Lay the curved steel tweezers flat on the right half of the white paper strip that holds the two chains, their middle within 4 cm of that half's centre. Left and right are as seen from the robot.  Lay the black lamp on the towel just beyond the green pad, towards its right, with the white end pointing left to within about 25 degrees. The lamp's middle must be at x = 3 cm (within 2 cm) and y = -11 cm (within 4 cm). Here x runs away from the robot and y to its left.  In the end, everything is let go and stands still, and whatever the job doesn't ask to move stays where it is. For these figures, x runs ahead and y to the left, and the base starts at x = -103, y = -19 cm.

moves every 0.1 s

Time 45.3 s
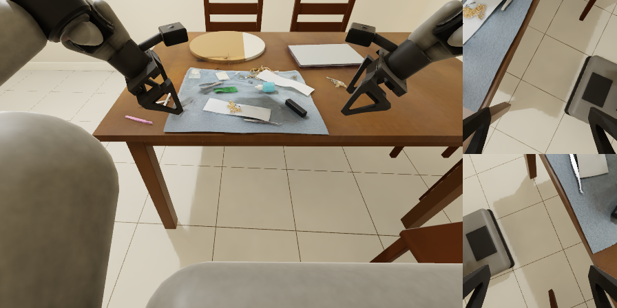C546 R564569356453585523544501590089e621541271 L472569357548585521540499408090e412542273

B518507500
B518507500
B518508500
B518508500
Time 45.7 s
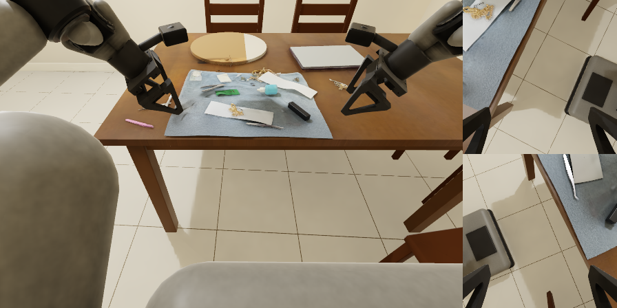C546 R563568352453585522544501590089e621541267 L471569352548585521540499409090e412542268

B518508500
B518508500
B518508500
B518508500
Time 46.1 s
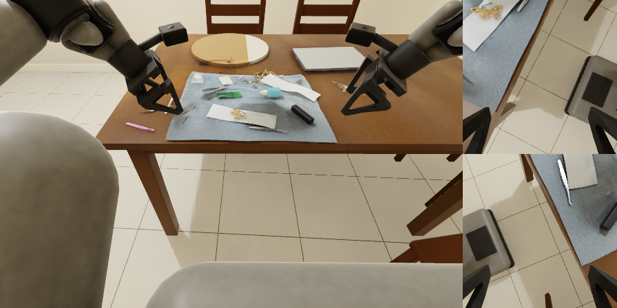C546 R561569356453585523544501590089e618541271 L469569357548585521540499408090e409542273

B518507500
B518507500
B518507500
B517508500
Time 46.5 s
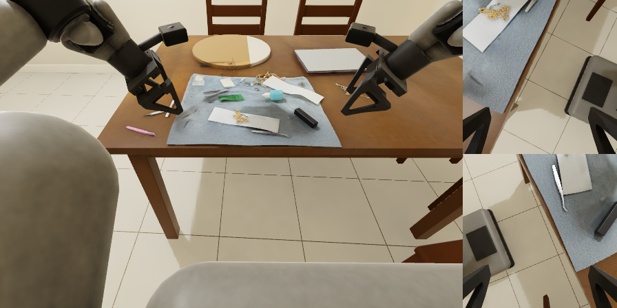C546 R562570354453585523544501590089e619542269 L470570355548585521540499408090e411543271

B517508500
B517508500
B518508500
B518507500
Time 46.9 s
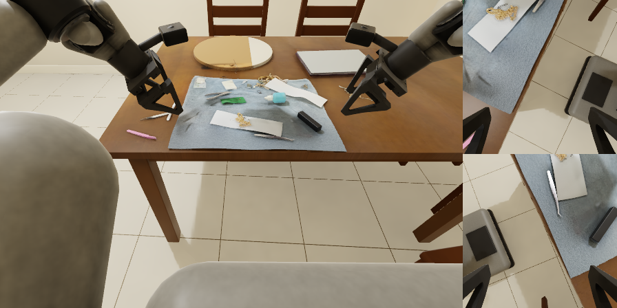C546 R561568358453585523544501590089e618541273 L469568359548585521540499408090e410541275

B518508500
B518508500
B518508500
B518508500
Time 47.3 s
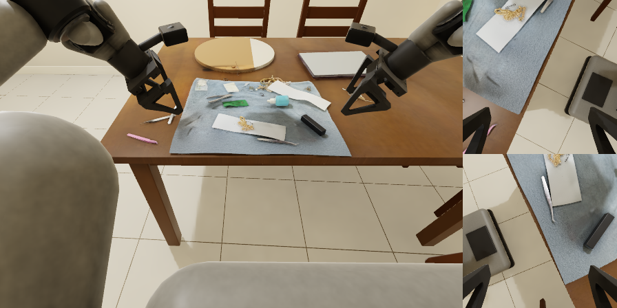C546 R562569356453585522544501590089e619542271 L470569357548585521540499408090e411542273

B518507500
B518507500
B518507500
B518508500
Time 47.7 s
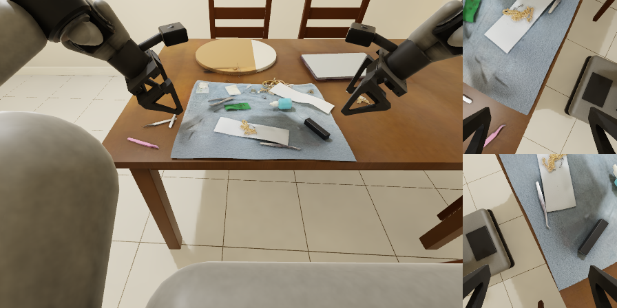C546 R561568356453585522544501590089e619541271 L469568356548585521540499409090e410541272

B518508500
B518508500
B518508500
B518508500
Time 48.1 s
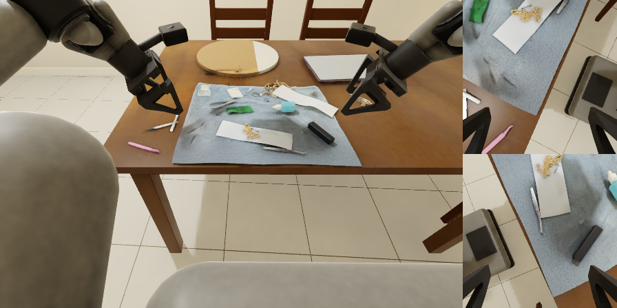C545 R562566360453585523545501589089e618539274 L470566362548585520539499408090e410539278

B518507500
B518507500
B518507500
B518508500
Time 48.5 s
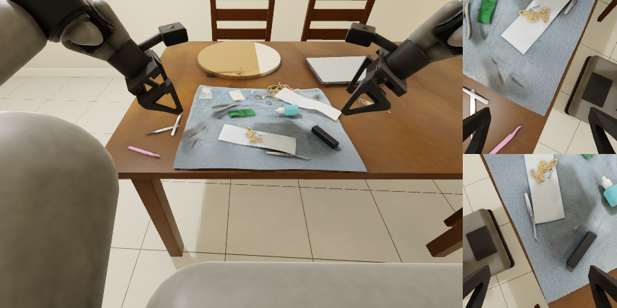C547 R564570355453585523545501589089e620542269 L472570357548585520539499408090e412543273

B518508500
B518508500
B518508500
B518508500
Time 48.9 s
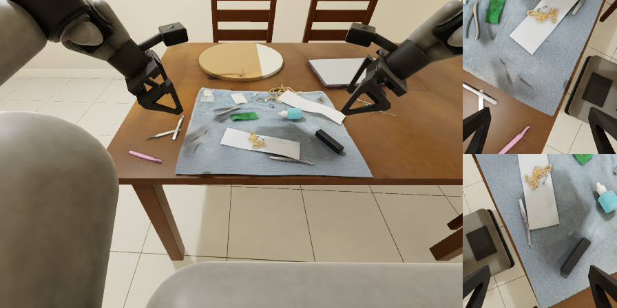C546 R562571357453585523545501589089e619543272 L470571359548585520540499408090e410544275

B518508500
B518507500
B518507500
B518507500
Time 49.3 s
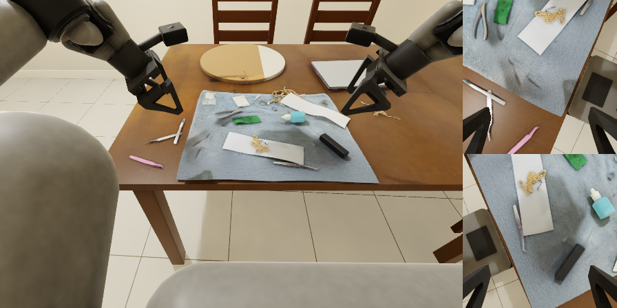C546 R559569353453585523544501590089e616542268 L467569354548585521540499408090e407542270

B518508501
B518508500
B518508500
B518508500
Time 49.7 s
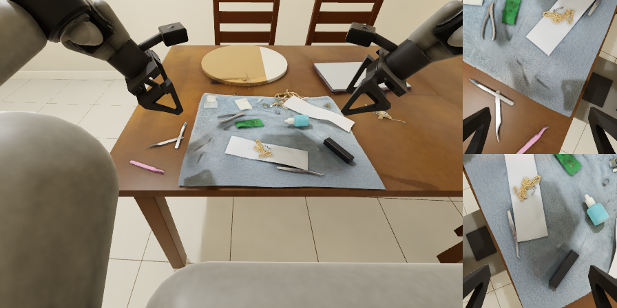C545 R560566351453585523544501590089e617539265 L468566352548585520540499408090e409540268

B518508500
B518508500
B518507500
B518507500
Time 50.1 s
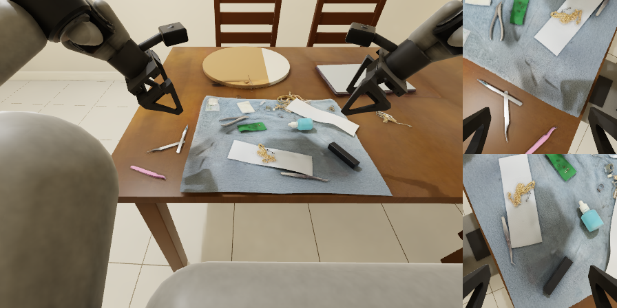C546 R562567355453585522544501590089e620540270 L470567355548585521541499409090e411540271

B518507500
B518508500
B518508500
B518508500
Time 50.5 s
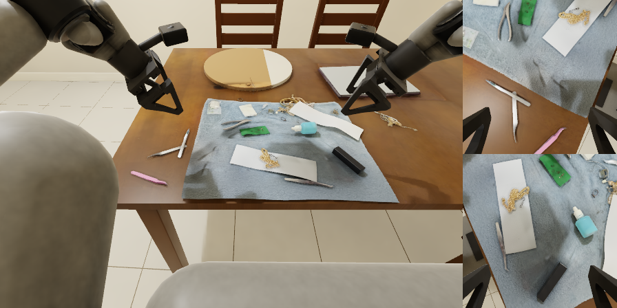C546 R559564353453585522544501590089e617537268 L467565353548585521540499409090e408538269

B518508500
B518508500
B518508500
B518507500
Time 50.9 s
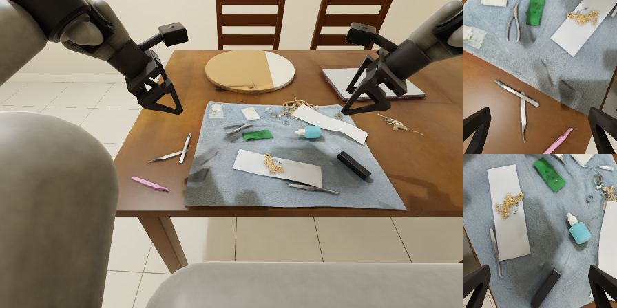C546 R560563356453585522544501590089e617536271 L468564357548585521540499409090e409537272

B513505500
B508504500
hold
hold
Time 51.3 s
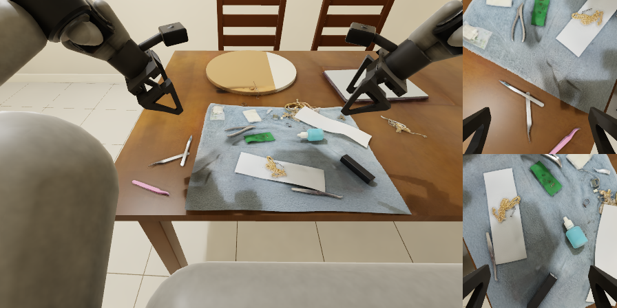C546 R567569353453585523544501590089e624542267 L475569354548585520540499408090e415542270

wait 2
R510500498 L494508500497499507486
R519499495 L489516500494498513486
R530501492 L486516501494498515478
R534504490 L487509505496498514487
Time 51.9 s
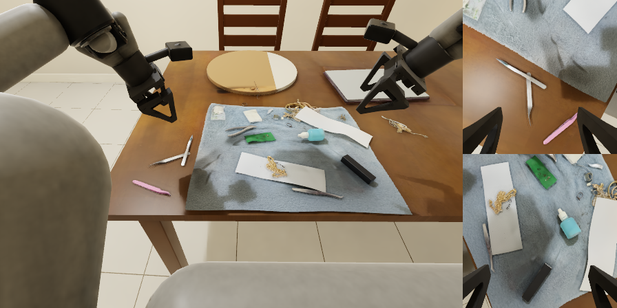C546 R575567352453585525544499590089e626541262 L470577354532594514542499409064e417536273

R527508491 L493506504497499510493
R527510491 L494507503496499509487
R530508489e503514482 L492510503496499510486
R531505491 L492511502496499510492
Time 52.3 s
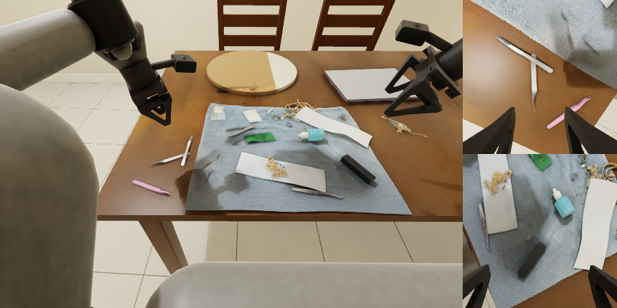C546 R587567349453585525545498589089e628544255 L466582354518598508544499410045e421532277

R528509490 L493517502495499511487e513487512
R529509491 L490524503494498514487e517487517
R519503496 L492528504496499511487
R506502498 L498523505499500505500
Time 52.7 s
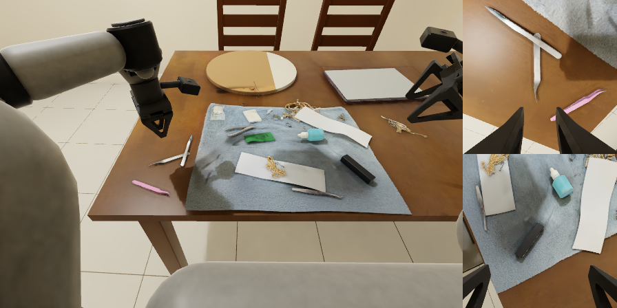C546 R596569347453585523545501589089e627549252 L463592355503600501546499411027e425530281

L500521503499500503500
R498501499e501492497 L498524500498500503500
Re501491496 L500516499
R501501502 L501511501
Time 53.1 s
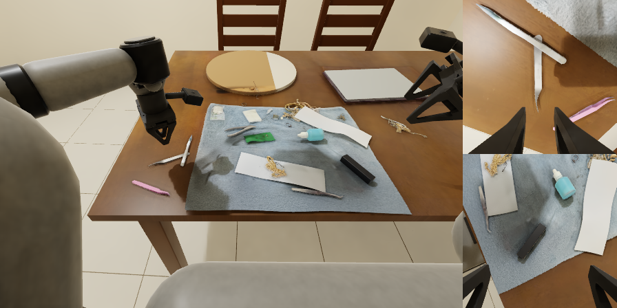C546 R596569346453585522544501590089e628548251 L463599355500600499546499411026e426533283

L500511501
L500512501
L500510501
L500508502
